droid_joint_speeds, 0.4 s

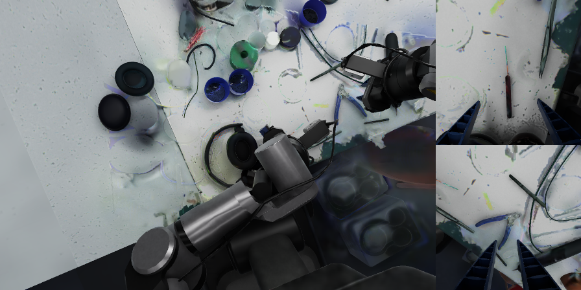R joints -57 -80 72 -104 101 -64 84, 329 -327 110, 0 0 -100, 75 -67 0, 29. L joints -47 11 -64 -91 -143 -76 -95, 268 -107 36, 9 -30 -95, -95 -30 0, 87. Camera 357 104 843, -4 -7 -100, -34 -94 7

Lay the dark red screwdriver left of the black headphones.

[0.00, 0.00, 0.00, 0.00, 0.00, 0.00, 0.00, 0.70, -0.17, 0.07, -0.21, 0.05, 0.13, 0.18, -0.15, 0.70]
